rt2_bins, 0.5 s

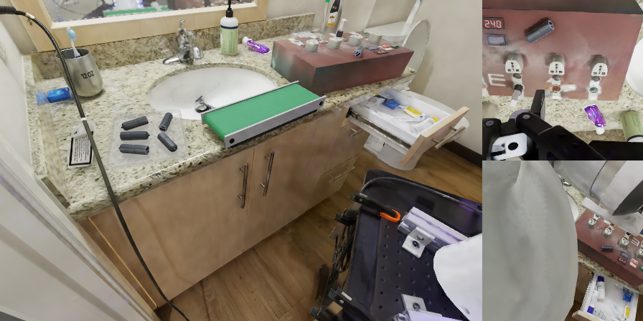R 438 311 346, 21 26 -94, -80 61 -1, 88. Camera -309 314 354, 65 30 -70, 45 -89 4

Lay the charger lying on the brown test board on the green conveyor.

0 139 130 128 126 128 124 0
